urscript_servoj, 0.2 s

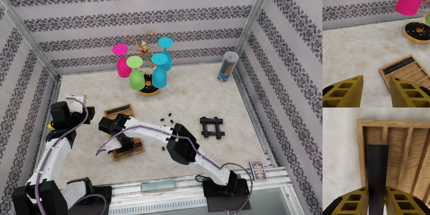R joints 65 140 126 -74 -2 -42, 200 135 54, -1 5 -100, 96 27 0, 19. L joints 11 65 38 -6 16 10, 355 311 186, 84 -15 -52, -17 -99 0, 33. Camera -127 -14 933, 53 -2 -85, -5 -100 0
servoj([1.1271, 2.4487, 2.2046, -1.2896, -0.0362, -0.7333]) # right
rq_move(203) # right
servoj([0.1908, 1.1326, 0.6679, -0.0977, 0.2837, 0.1660]) # left
rq_move(164) # left

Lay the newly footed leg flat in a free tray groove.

servoj([1.1377, 2.4694, 2.2140, -1.2708, -0.0381, -0.7148]) # right
rq_move(255) # right
servoj([0.1909, 1.1317, 0.6679, -0.0977, 0.2837, 0.1660]) # left
rq_move(161) # left
